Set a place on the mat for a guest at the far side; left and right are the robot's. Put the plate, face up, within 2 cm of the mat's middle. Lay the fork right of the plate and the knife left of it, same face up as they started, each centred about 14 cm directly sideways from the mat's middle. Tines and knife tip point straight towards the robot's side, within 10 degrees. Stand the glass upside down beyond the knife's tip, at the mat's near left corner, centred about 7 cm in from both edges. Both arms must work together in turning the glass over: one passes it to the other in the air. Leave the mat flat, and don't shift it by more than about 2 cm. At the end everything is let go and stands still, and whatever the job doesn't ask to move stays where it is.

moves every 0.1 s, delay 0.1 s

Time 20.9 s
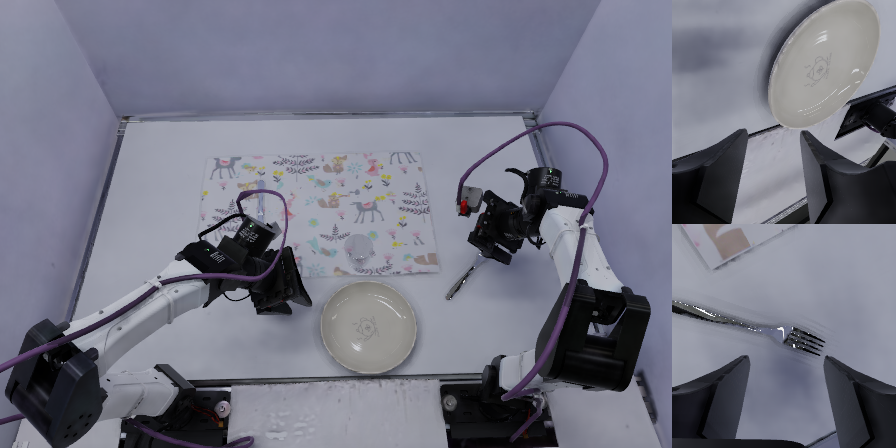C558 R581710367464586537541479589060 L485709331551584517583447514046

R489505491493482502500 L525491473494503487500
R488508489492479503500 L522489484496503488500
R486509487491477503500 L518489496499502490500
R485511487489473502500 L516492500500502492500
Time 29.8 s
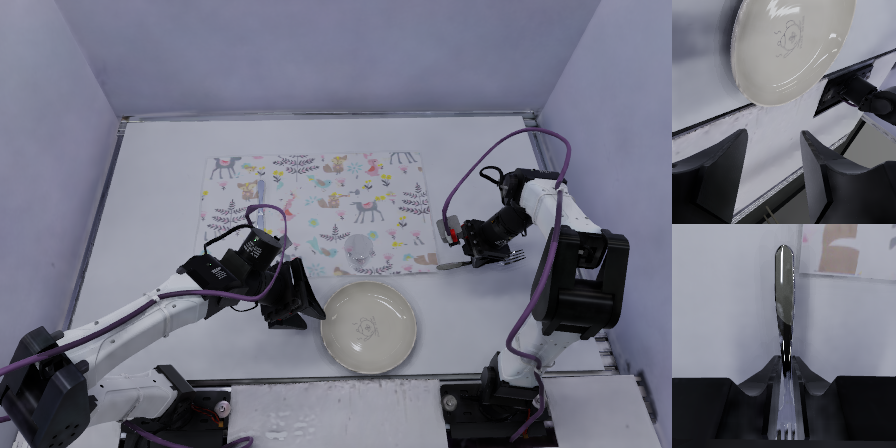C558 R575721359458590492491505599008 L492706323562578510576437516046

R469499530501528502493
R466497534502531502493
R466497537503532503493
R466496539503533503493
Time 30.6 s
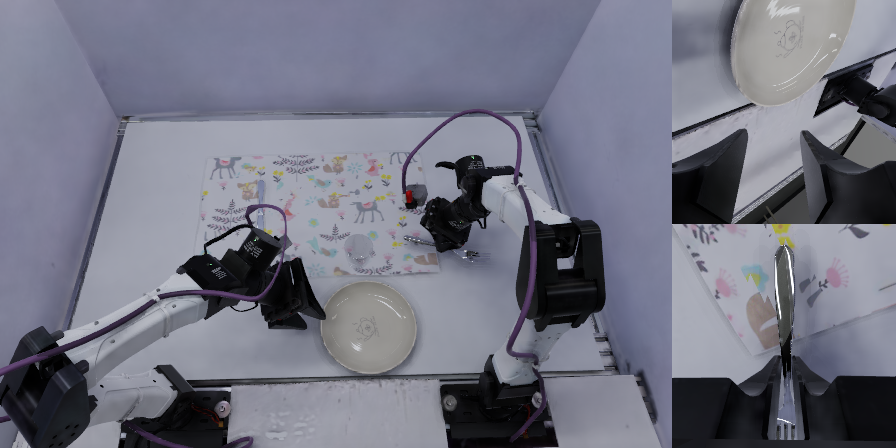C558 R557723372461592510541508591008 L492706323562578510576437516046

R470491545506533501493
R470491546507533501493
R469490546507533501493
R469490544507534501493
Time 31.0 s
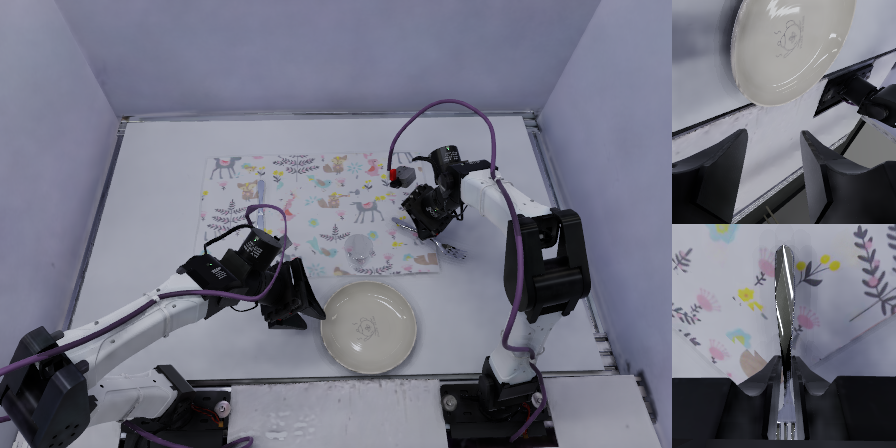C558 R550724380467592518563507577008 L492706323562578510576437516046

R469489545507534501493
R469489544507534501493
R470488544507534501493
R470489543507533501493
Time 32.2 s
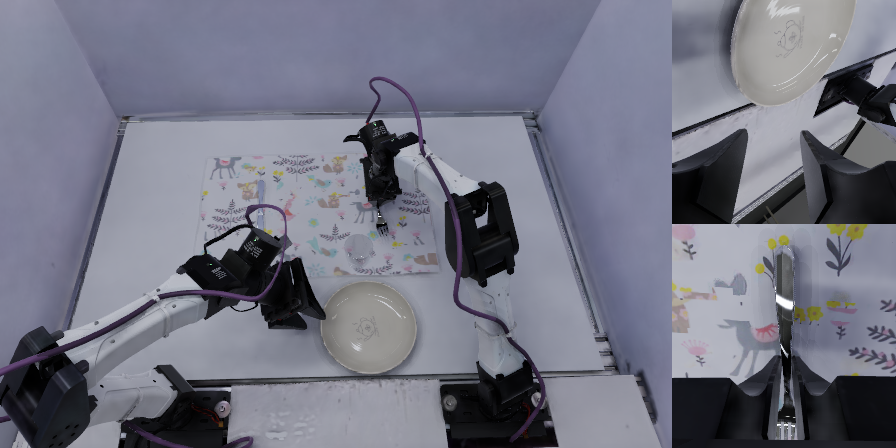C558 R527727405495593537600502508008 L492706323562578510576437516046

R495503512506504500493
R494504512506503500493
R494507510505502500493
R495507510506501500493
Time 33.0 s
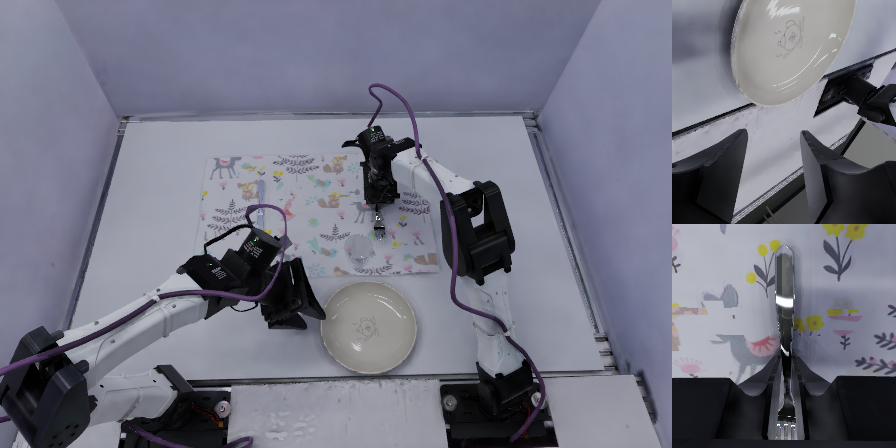C558 R527731406497593537600502503008 L492706323562578510576437516046

R496500508505500500493
R496500508505500500493
R496500508505500500493
R496500507505500500493
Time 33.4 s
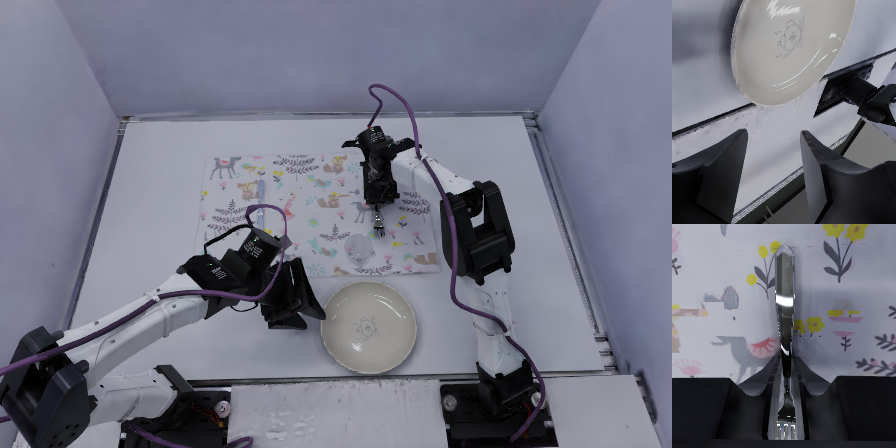C558 R527731406497592538600502503008 L492706323562578510576437516046

R497500506504500500493
R497499505
R498499503
R499499503
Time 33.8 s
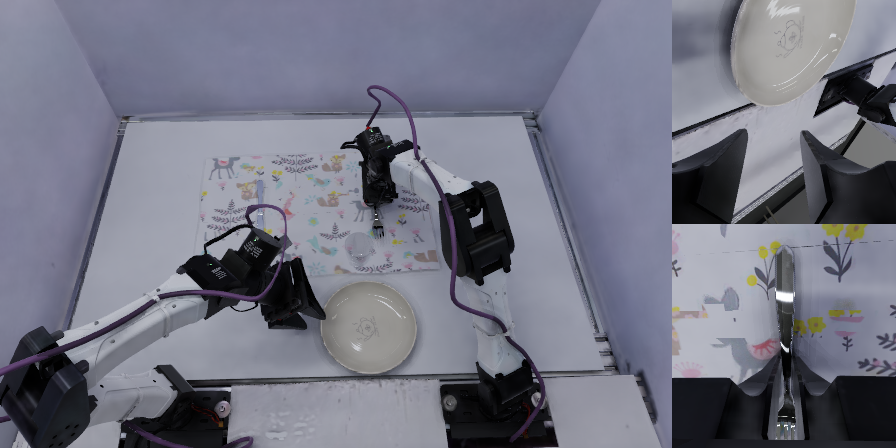C558 R526731407497591541600501503008 L492706323562578510576437516046

R499499502
hold
hold
hold
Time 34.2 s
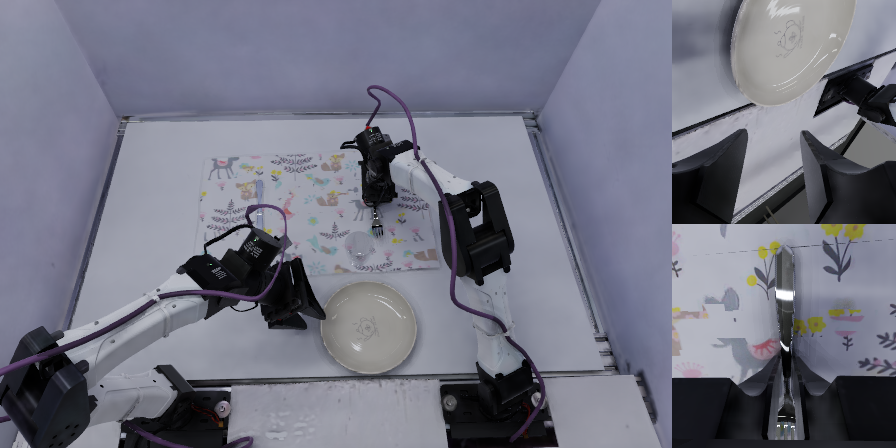C558 R526731408497591541600502503008 L492706323562578510576437516046

hold
hold
hold
hold
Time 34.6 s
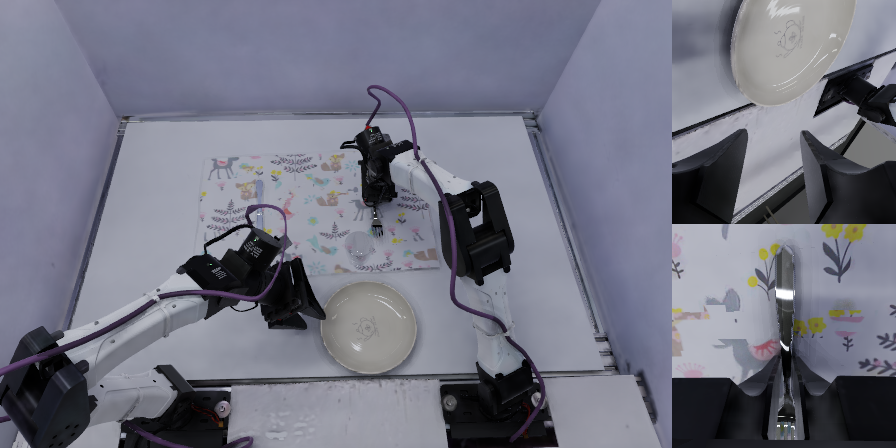C558 R526731408497591542600502503008 L492706323562578510576437516046

R501500499499500499521
R501500499499500499521
R501500499499500499519
hold
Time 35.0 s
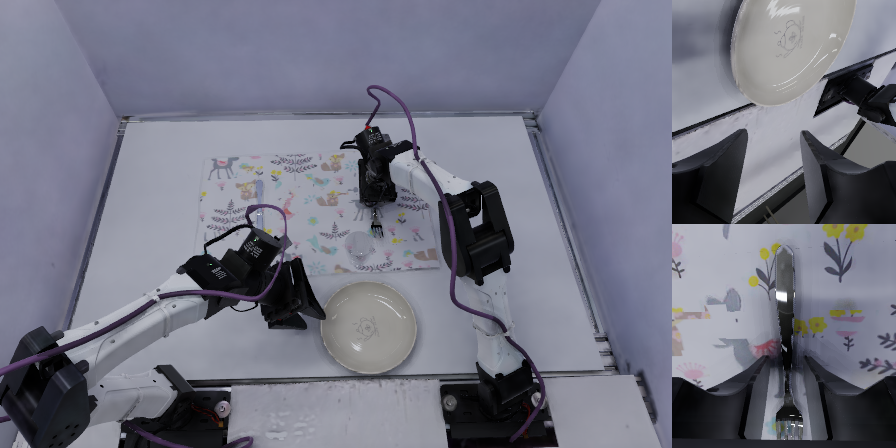C558 R526731408497591542600502504027 L492706323562578510576437516046

hold
hold
hold
R501490500 L499509501
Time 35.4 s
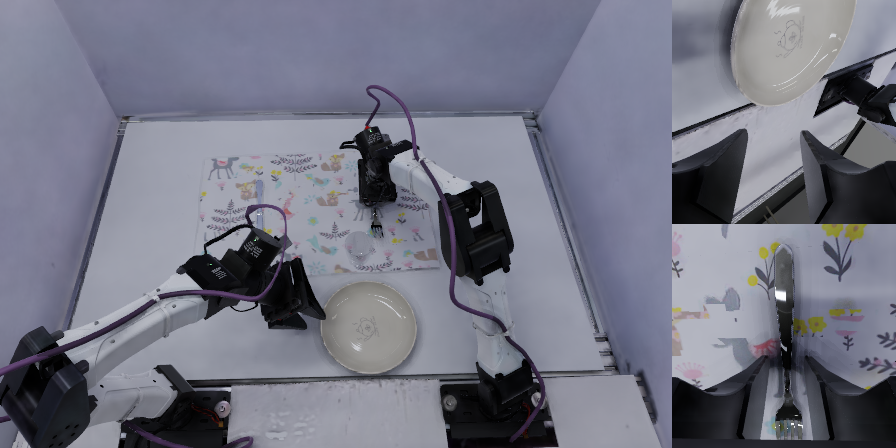C558 R526731408497591541600501503028 L492706323562578510576437516046

R500481500 L498518501
R500471500 L498530502
R500464501 L499536505
R502465496501499501500 L502531508503500497500
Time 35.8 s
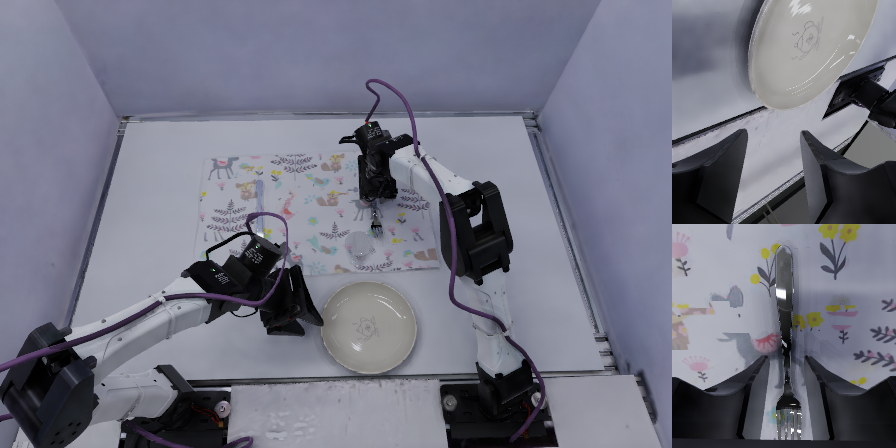C558 R526727408498591540600501503028 L491714322560579508578439518046

R504466492500498500500 L505524509505501496500
R511467480499494500519 L507510511506501495500
R516459472499490500519 L507500511506501495500
R515457473501489501513 L506496510505501496500
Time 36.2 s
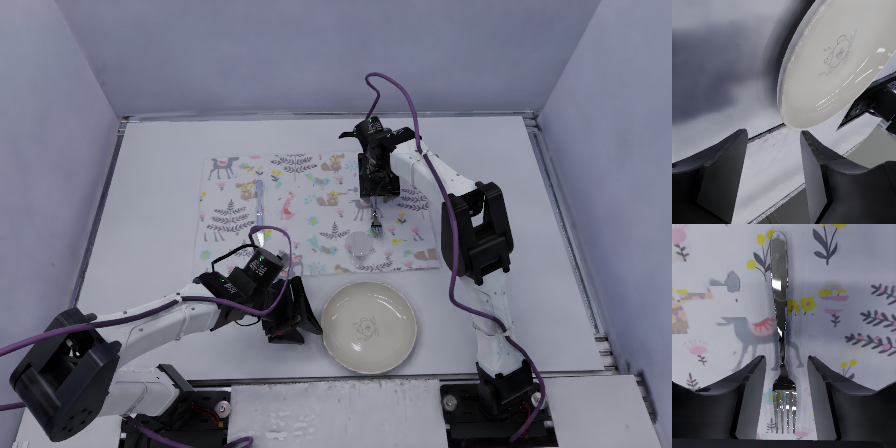C558 R527724405500593536600498505040 L491723322560580508578440518046

R516456469500486502519 L504496507504501497500
R518461467499485502519 L502497505503501498500
R522469461496484501513 L501497505502501498500
R524470459495483501518 L501498504
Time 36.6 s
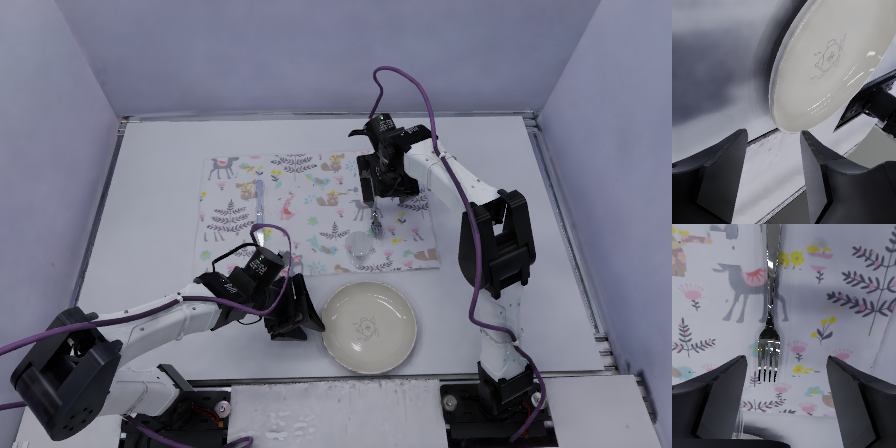C558 R531714396497594535599497516065 L492722323562578510577438516046

R523468459496482501517 L501498503
R522468458496482501513 L501499501
R522469457496482501508
R521472459495483501508
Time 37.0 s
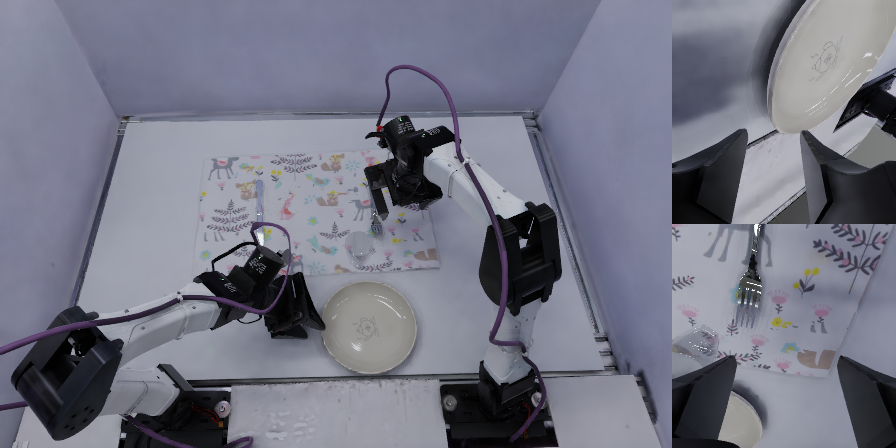C558 R538707385495595530595496529083 L492722324562578510576437515046

R519477463495485501505
R516481467496487502500
R511487474496490502500
R509488477497491502500
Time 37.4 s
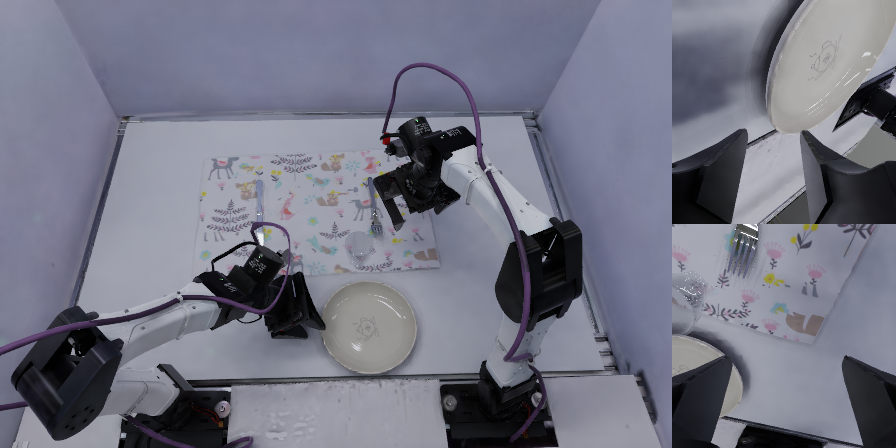C558 R544701376493597525591497541089 L492722324563577510576437515046

R507489481498492503500
R507489482499493503500
R507488483499494503500
R506488484499495503500
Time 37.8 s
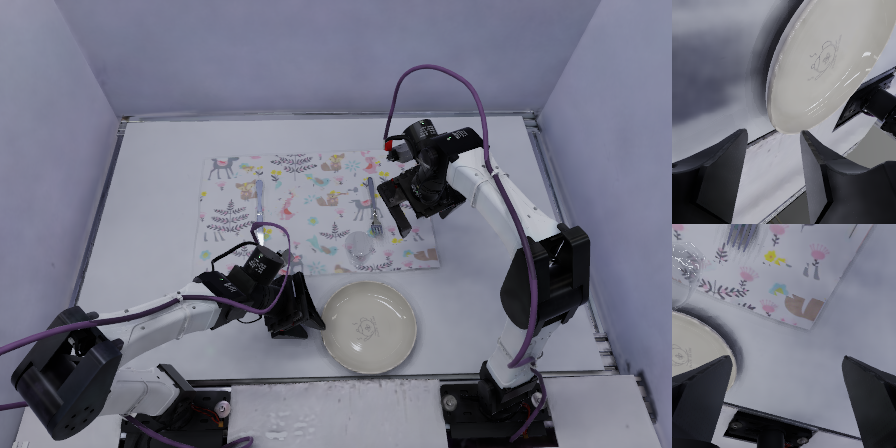C558 R546699372492597521589497546089 L492722324563577510576437515046

R505489485499495503500
R505490485499495503500
R505490486500495504500
R504491488500496504500
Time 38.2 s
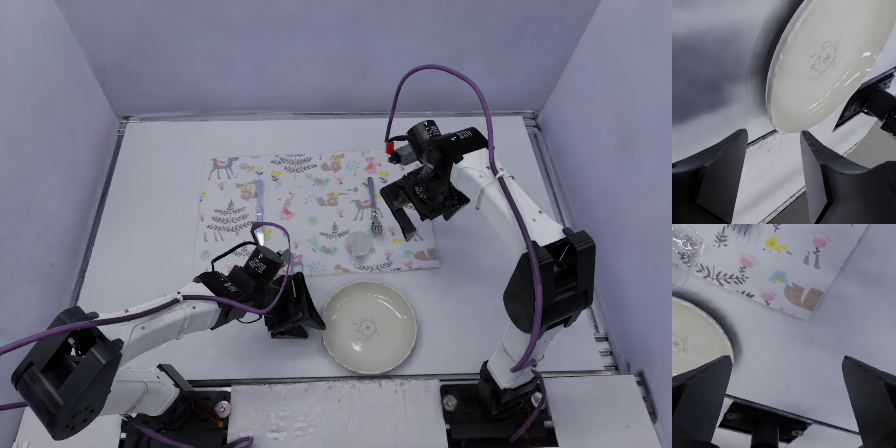C558 R547698370492598520587497549089 L492722324563577510576437515046

R503492490500497504500
R501494492500498504500
R500495493500498504500
R500495493501498504500
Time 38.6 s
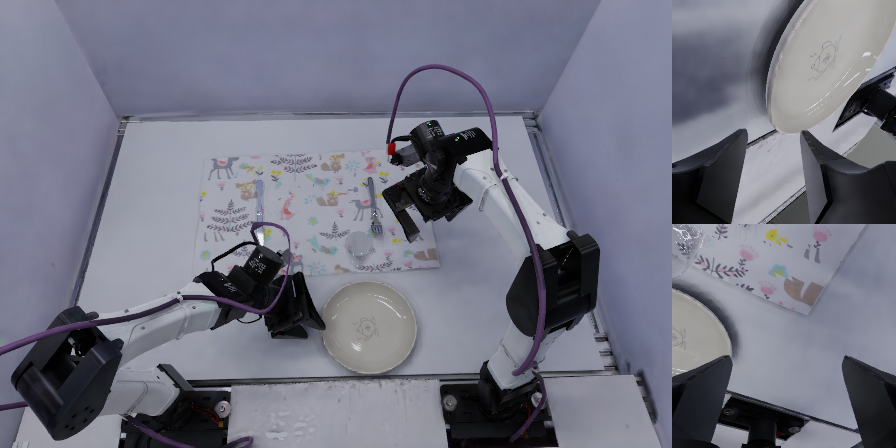C558 R548697369492598519586497550089 L492722324563577510576437515046

R500495494501498504500
R500494495501499503500
R499495498501499503500
R499498499
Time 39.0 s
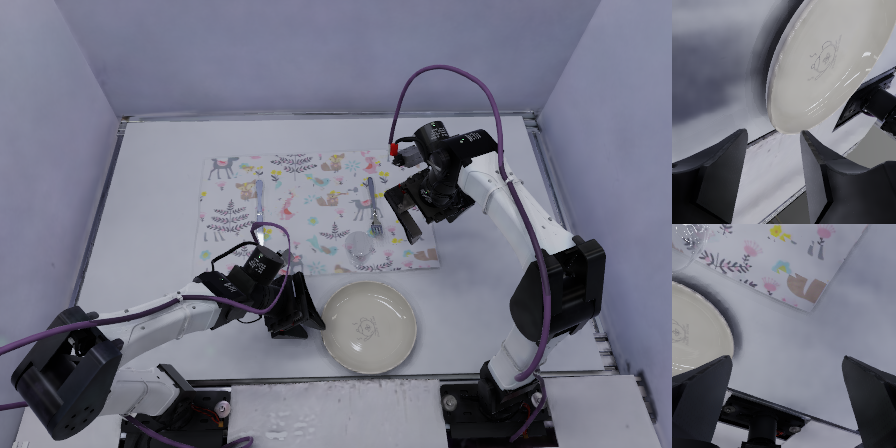C558 R548696367489598519586499551089 L492722324563577510576437515046

hold
hold
hold
hold
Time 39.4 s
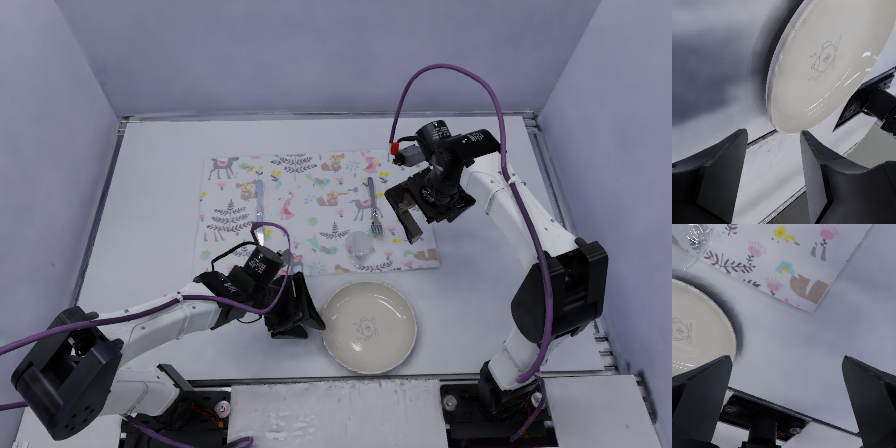C558 R548695367488597519586500552089 L492722324563577510576437515046

hold
L503505501
L507510501
L510515502
L512516502
L512514501
L511512500503500500500
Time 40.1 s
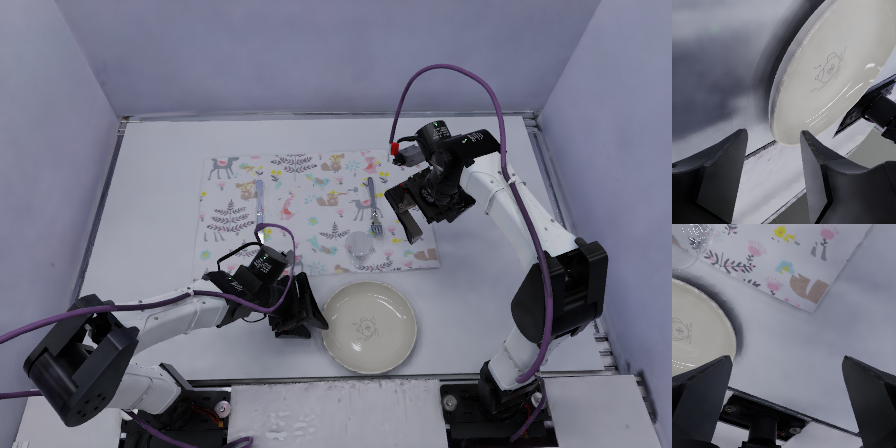C558 R548695367488597519586501552089 L494725325562578509576437516046

L509509501503499500500
L507509501503499500478
L507509501502499500478
L507510500502500501484
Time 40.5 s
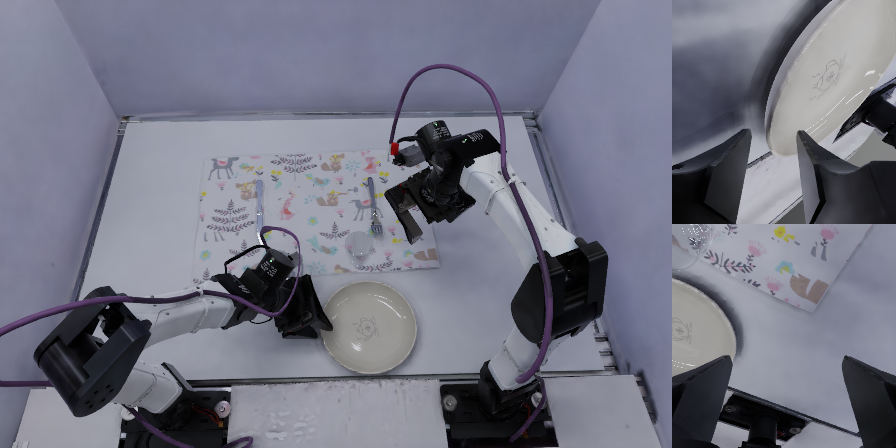C558 R548695367488597519586501552089 L496727325563577510576436516041

L507511499
L505508499
L504505500
L502503500
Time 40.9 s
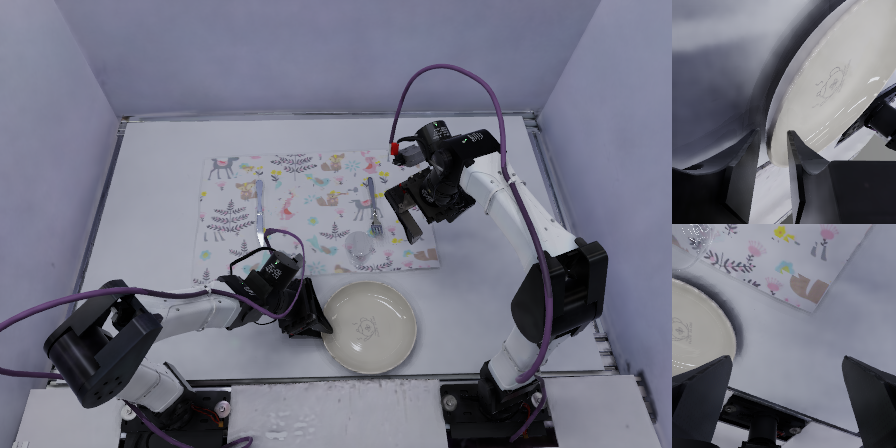C558 R548695367488597519586501552089 L498730325562577510576437516025

L502503499
L501503498
L501503498
L501503498
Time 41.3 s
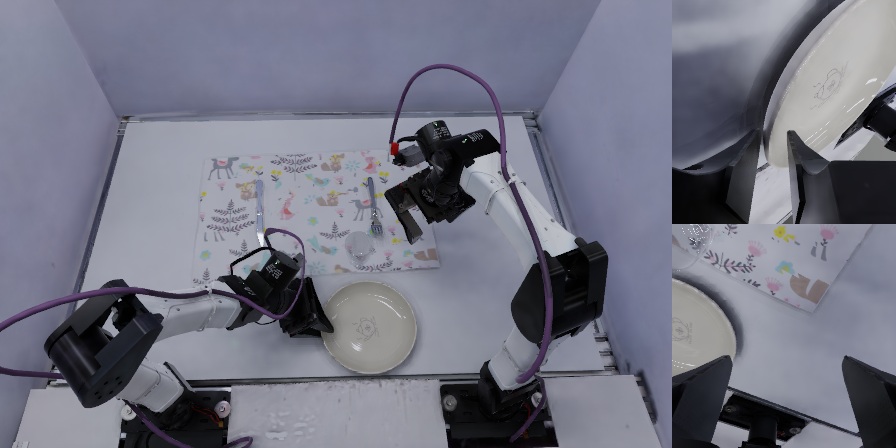C558 R548695367488597519586501552089 L498730326563577511576436515025

L500503498
L499502499
hold
hold
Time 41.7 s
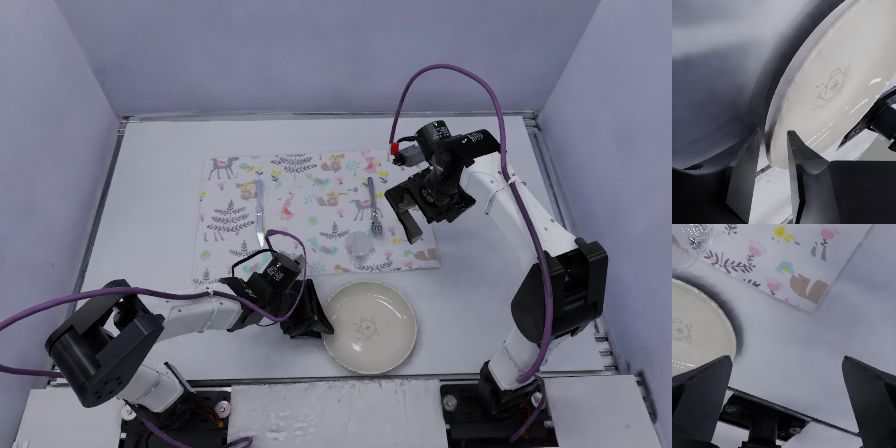C558 R548695367488597519586501552089 L498730325562578511576437515025

hold
hold
L500500500500500500476
L500500500500500500476
L500500500500500500486
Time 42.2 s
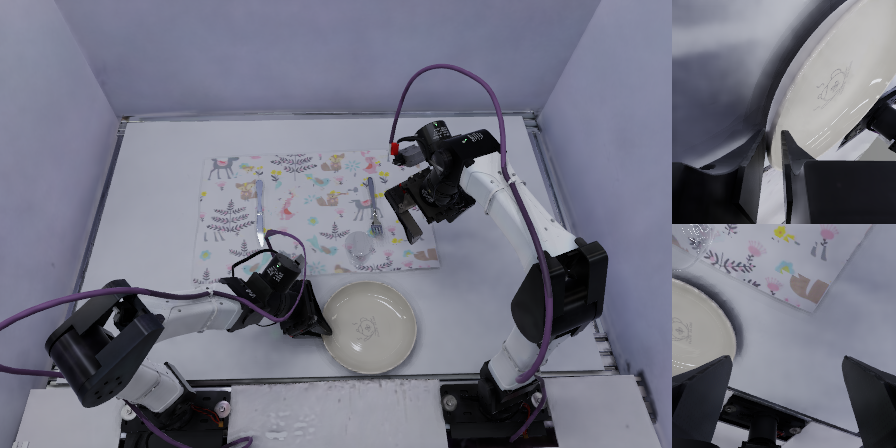C558 R548695367488597519586501552089 L498731325562578512576437515010

L501499500499500499496
L502498500
L501498500
L501491500
L501485500
L501476500
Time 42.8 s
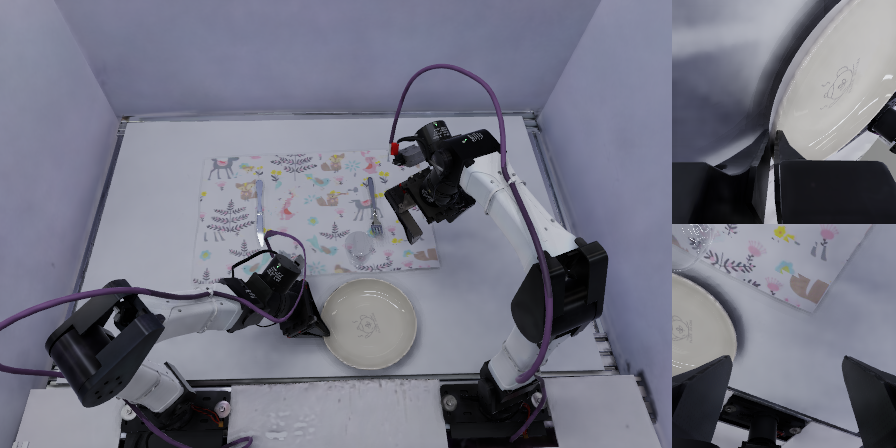C558 R548695367488597519586501552089 L498731325561578512577438516006

L502466500
L504461502
L506460504502501497496
L504470503502501497496
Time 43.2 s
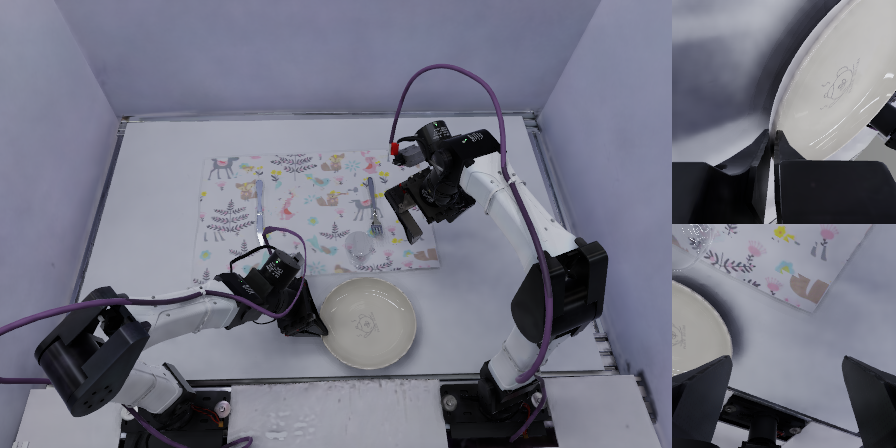C558 R548695367488597519586501552089 L497726325560579510578439517006

L503480502
L502486501
L504486503502500497496
L505484504502500496496
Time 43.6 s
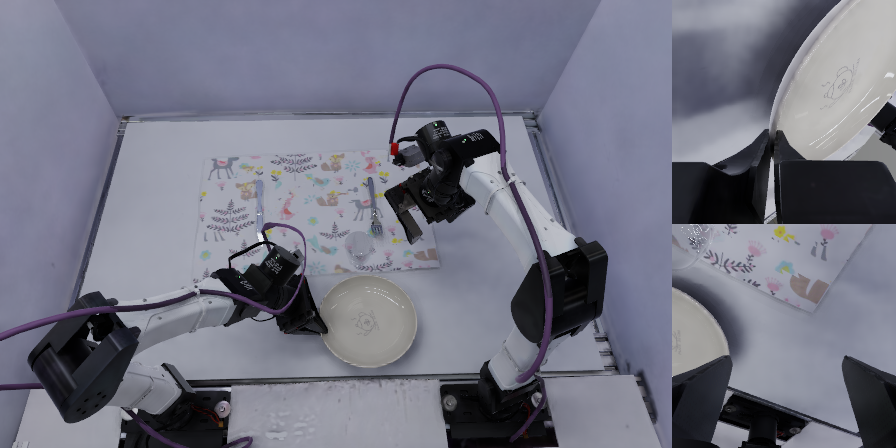C558 R548696367488597519586501552089 L497723324559580510578440517006

L506484505503500496496
L506485505503500496496
L506487504502500496496
L503493502
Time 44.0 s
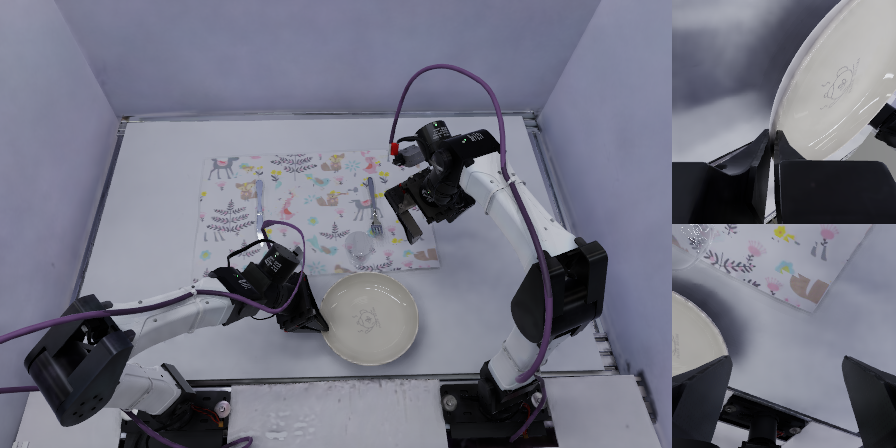C558 R548696367488597519586501552089 L498720325561579511577438516006

L502498501
hold
hold
hold
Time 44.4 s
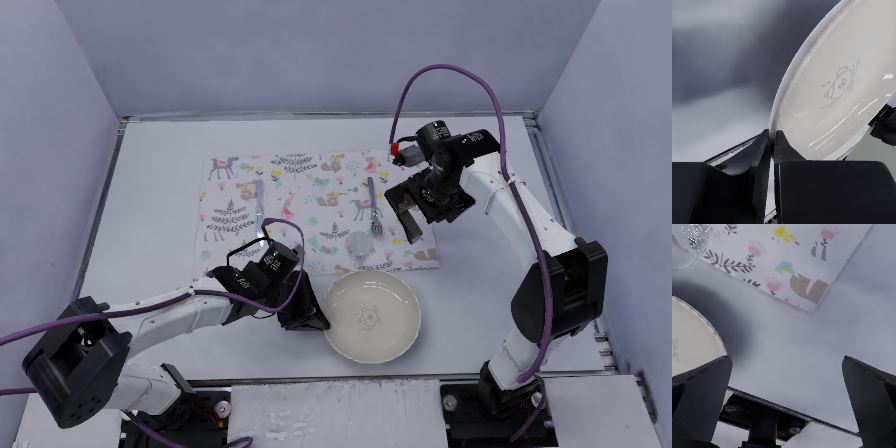C558 R548696367488597519586501552089 L498719325562578511576437515006

hold
hold
L497489505500498500496
L493478509500497500496
L484466520500492500496
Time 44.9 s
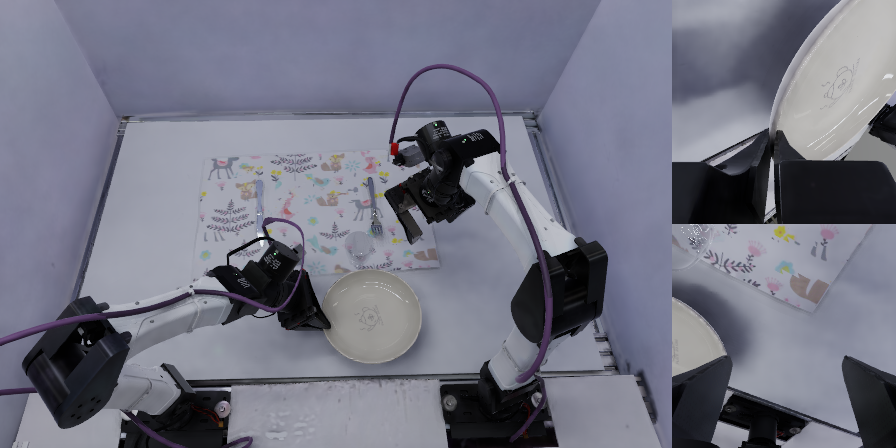C558 R548696367488597519586501552089 L498718325562577511576437516006

L473459529500487501496
L467467533499485502496
L466479531498485503496
L468492527496487504496
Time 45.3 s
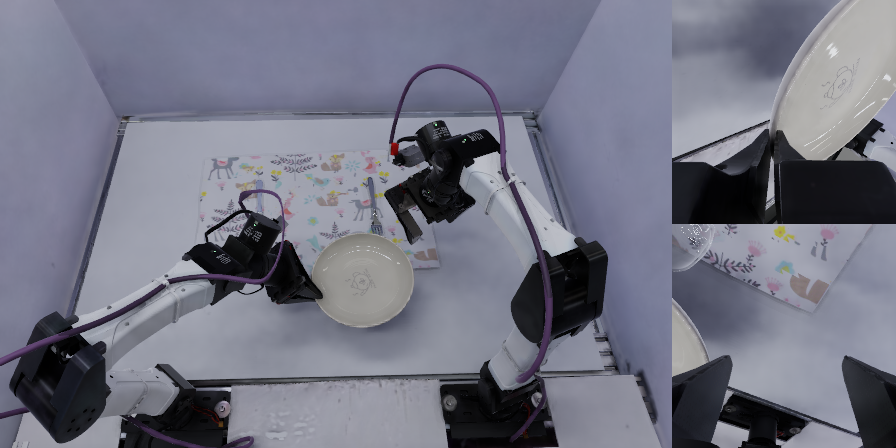C558 R548696367488597519586501552089 L494705335563575521571434523006

L471499527496488504496
L474500532497488503496
L477502536498488502496
L481507539497487502496
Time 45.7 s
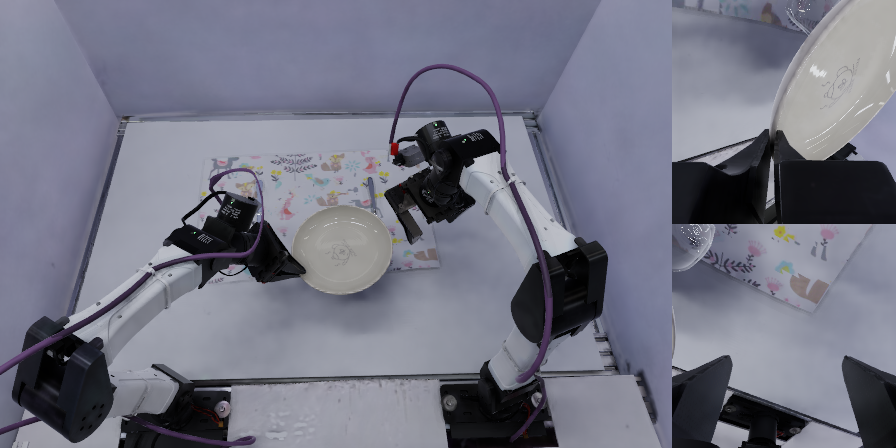C558 R548696367488597519586501552089 L485701348558576531566435536006

L484510540497487502496
L487510542498486502496
L489512546500485502496
L490514550501484502496
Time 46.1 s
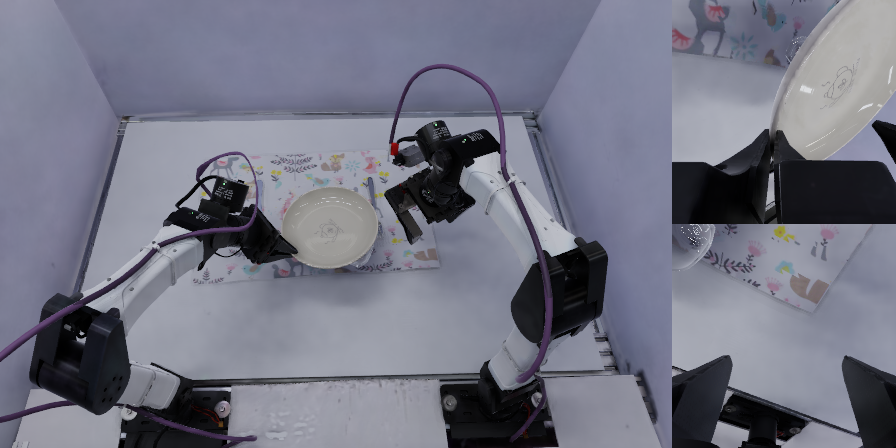C558 R548696367488597519586501552089 L481703359553577534562437547006

L491515551502484502496
L491521551502484502496
L491525549503484502496
L492526546503485502496
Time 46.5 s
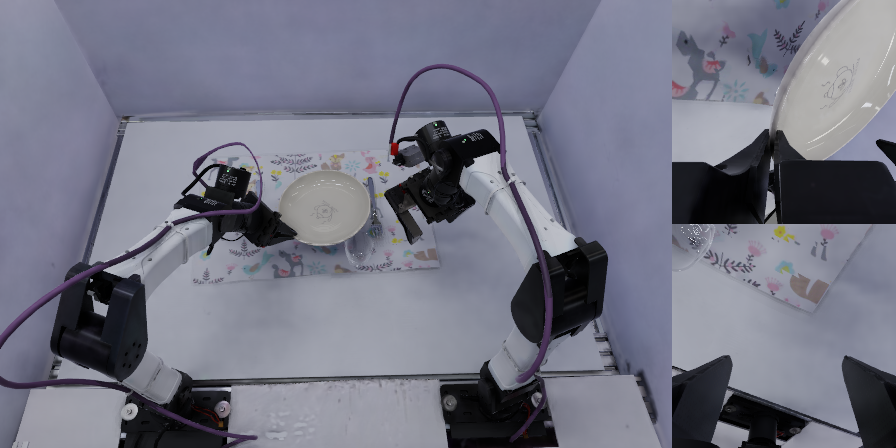C558 R548696367488597519586501552089 L480707370549578539557438554006

L492530539503487502496
L493530533504489501496
L493528527505491501496
L493523520504493502496
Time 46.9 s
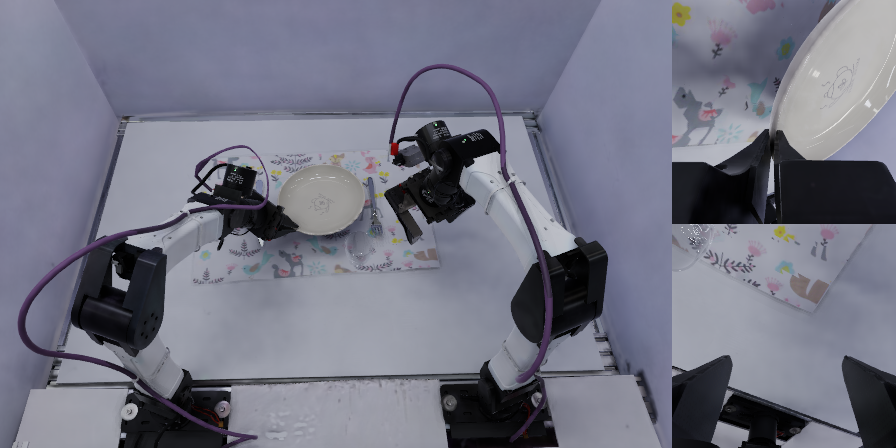C558 R548696367488597519586501552089 L480716381544578544550438560006

L492525512502494502496
L491527505501495503496
L490528502500496503496
L490528501500496504496
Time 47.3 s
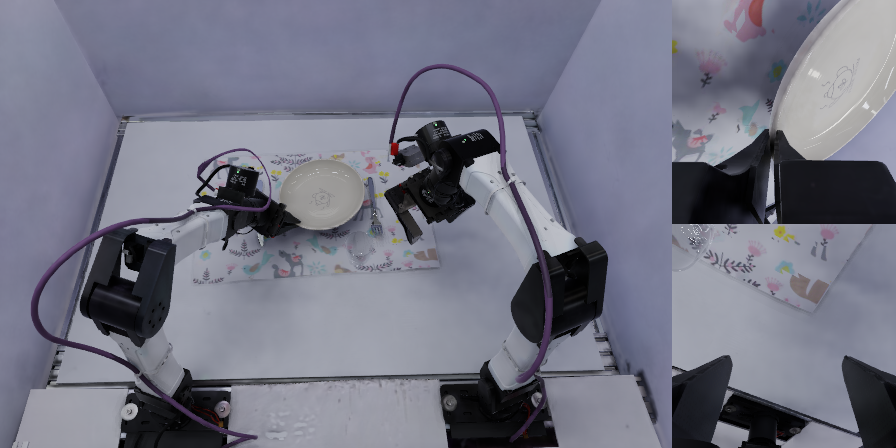C558 R548696367488597519586501552089 L480720385544576547548435559006

L490525501500496503496
L490521501500496503496
L490521500499497503496
L490522500499497504496
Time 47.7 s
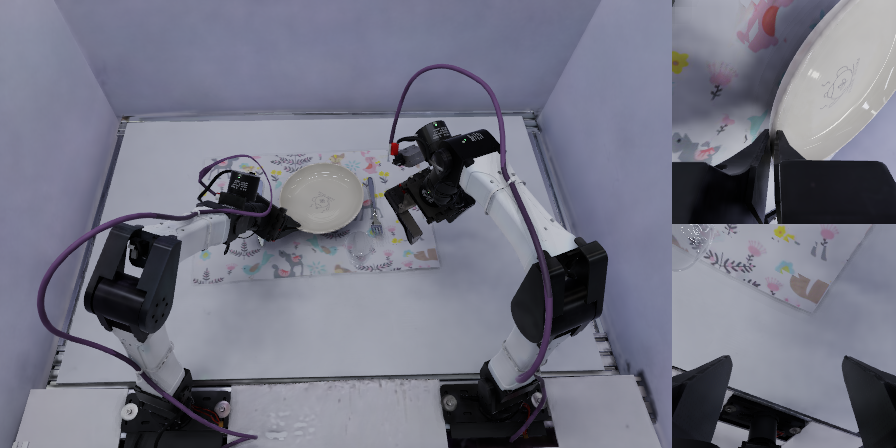C558 R548696367488597519586501552089 L480723385544576548548435559006

L490524499499497504496
L490522498499497504496
L490519497499497504496
L490516498499497504496
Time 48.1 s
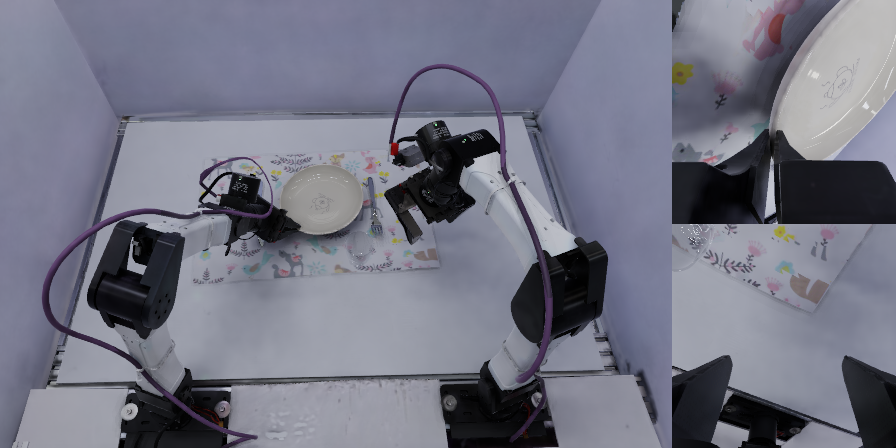C558 R548696367488597519586501552089 L480726386544576548547435560006

L491515498499497503496
L490515497499497504496
L490516497499497504496
L491514497498497503496
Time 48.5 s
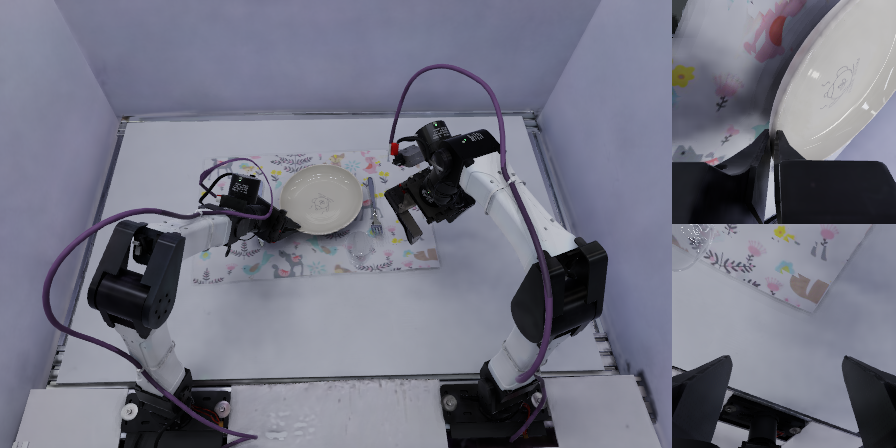C558 R548696367488597519586501552089 L480727386543576548547435560006

L493510499499498502496
L497503501
hold
L501498501
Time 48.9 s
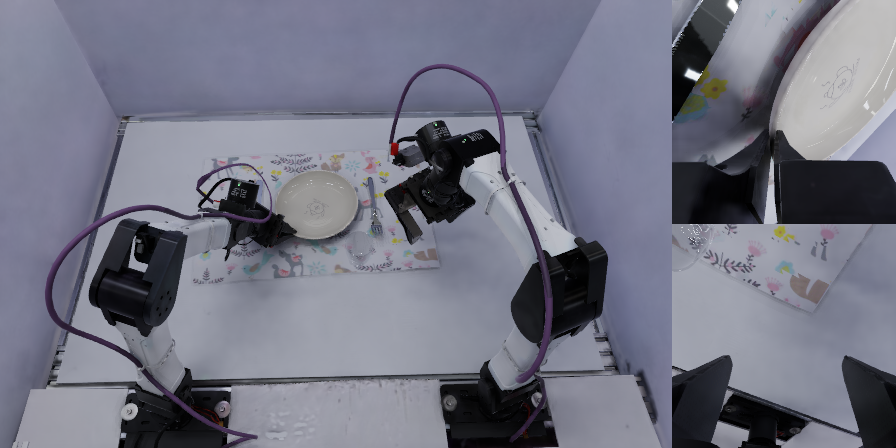C558 R548696367488597519586501552089 L477730385540578548548438562006

hold
hold
hold
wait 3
L501499499500500500518
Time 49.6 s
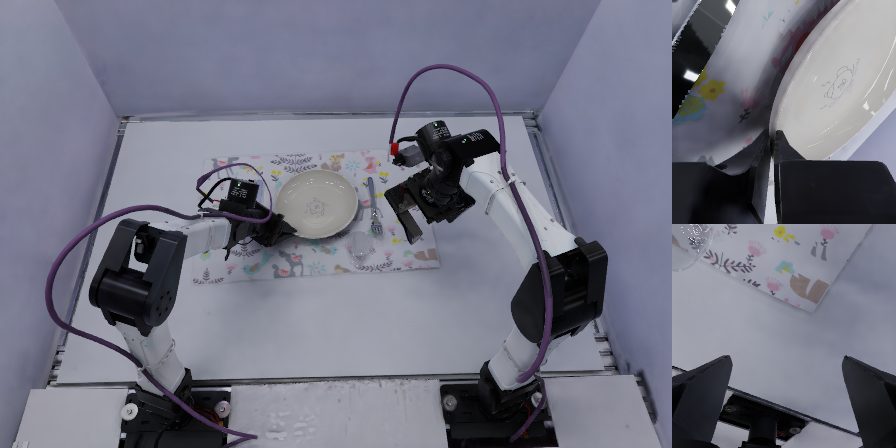C558 R548696367488597519586501552089 L477730385540578549548437561006

L501499499500500500518
L501499499500500500516
L500501497
L500501497
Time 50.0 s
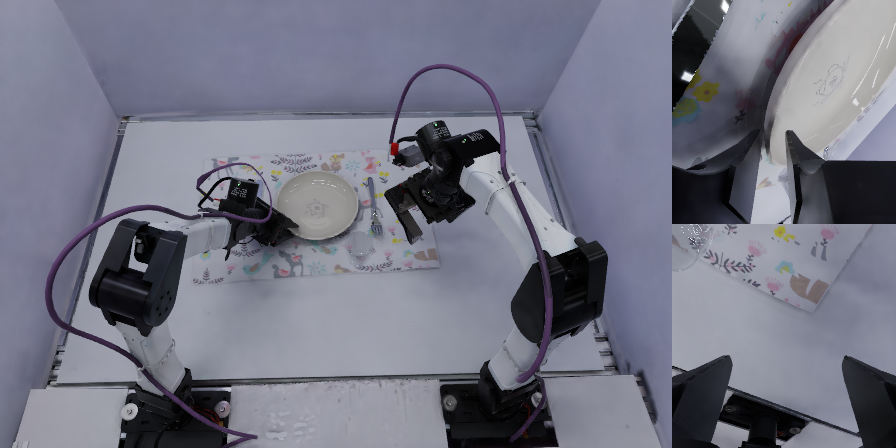C558 R548696367488597519586501552089 L478729386540577550547436561022

L499501497
L499501497
R488503501 L495494492
R477506502 L491485487
R464509503 L488478483
R454509506 L487473481
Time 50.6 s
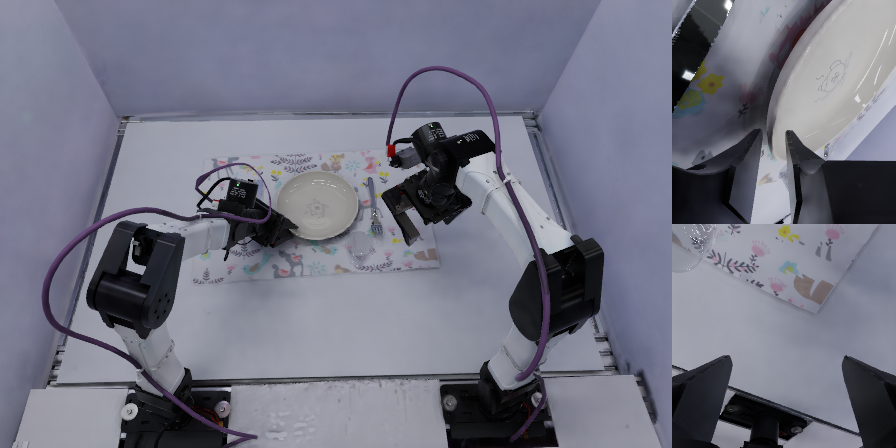C558 R545698367488598517585501552089 L477728384540577549547437561022

R455504509504502501500 L487477483
R455502511505503502500 L489485483497502500500
R455501511505504502500 L491490484496502500500
R456502511505504502500 L493493486496503500500
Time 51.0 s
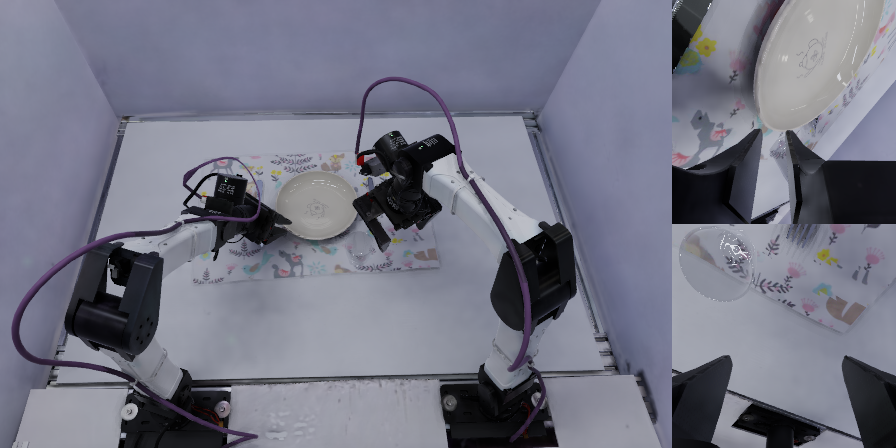C558 R532702366489598515584501554089 L474718381541576551545434560022

R454506511505504502500 L496484486498505495513
R455509510504504502500 L498475485499507490513
R465505509504504502500 L499476488500507490509
R473506509504504502500 L502471485500509485515
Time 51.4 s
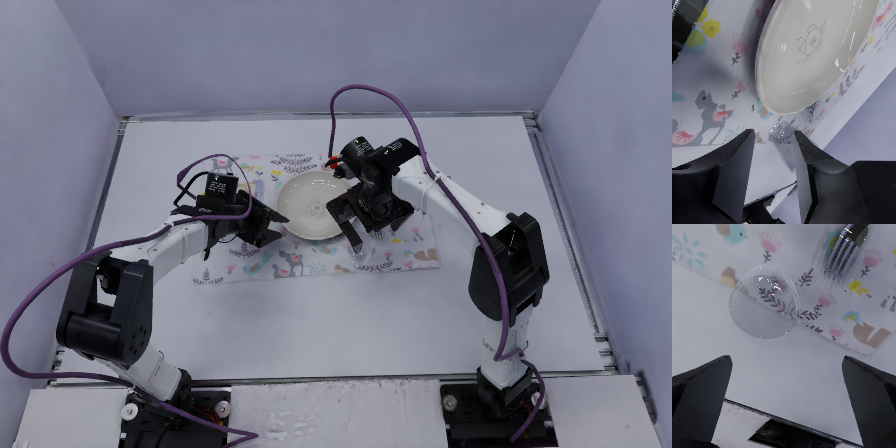C558 R520706368490598516584500554089 L473713379546574549543433561035

R481506508504503502500 L505467482500512481515
R486502508505503502500 L506461480499514477525
R488499507505502502500 L507455478500515475516
R491496506504502502500 L509453477500516474525
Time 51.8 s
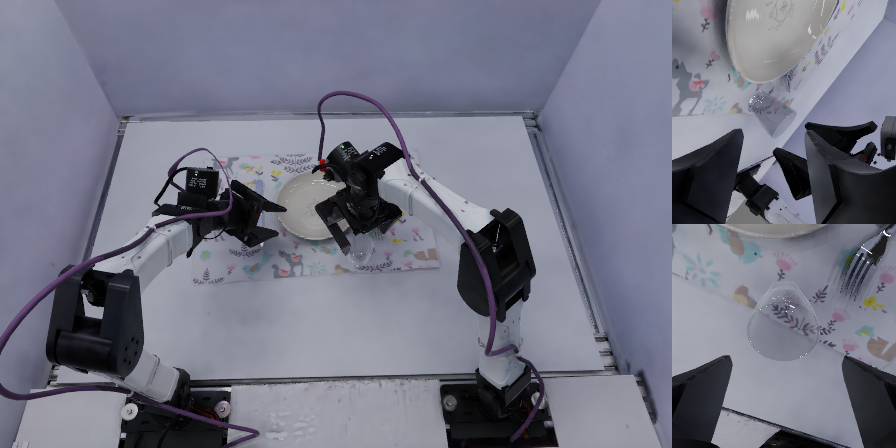C558 R515709368490598516585500553089 L473704376561564546534426558059

R494496505503501502500 L510450476501516473515
R494496504503501501500 L510448477501516471520
R494496504503501501500 L509447479501515472511
R495496504503501501500 L507458483501512478507
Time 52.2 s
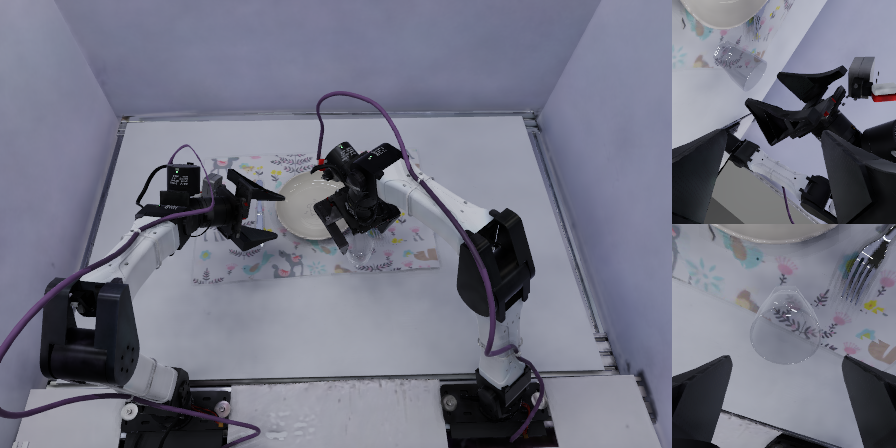C558 R515709369489598518585500552089 L474691371579547538522419554084

R495496503 L506463485501511480500
R497497503 L505467487501510482500
R499498502 L503469488502509483500
L502473488502508485500
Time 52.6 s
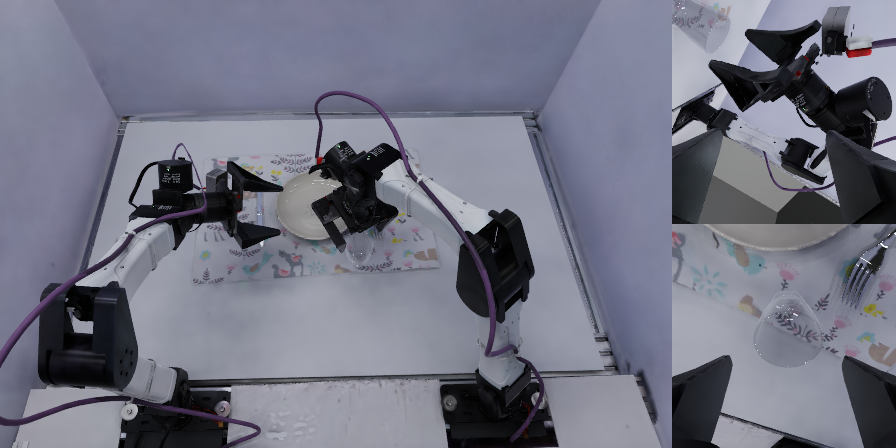C558 R513709370489597520586499552089 L476681368589532532512416553088

L501479490502507489500
L500481492502506490500
L500484493501505492500
L499485493501505492500
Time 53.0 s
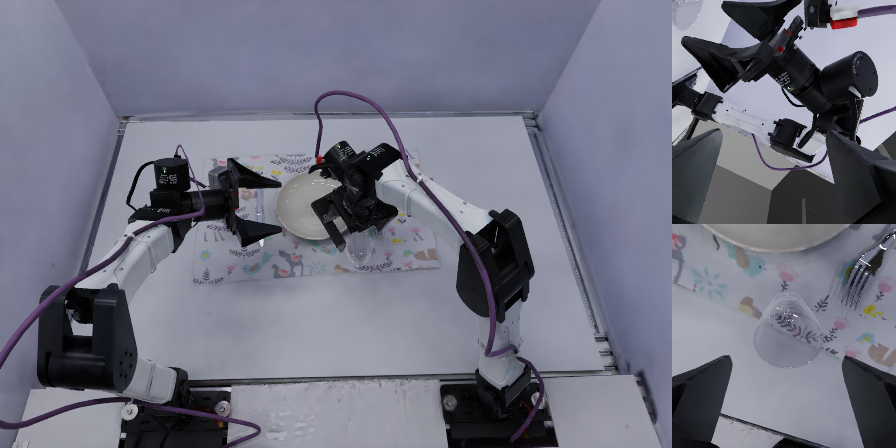C558 R513709370489597520586499552089 L477677367593524528506415552088

L499486492501505492500
L499486492501505492500
L499486493501504493500
L499489494502503495500
